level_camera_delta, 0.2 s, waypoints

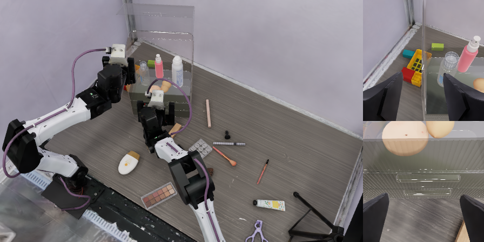R -93 1119 780, 7 28 96, 100 0 -7, 89. L -207 922 834, 7 14 99, 100 1 -7, 51. Camera 1215, 0 84 54, 100 0 0

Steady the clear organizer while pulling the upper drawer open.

R500500500500500500501 L500500500500500500499
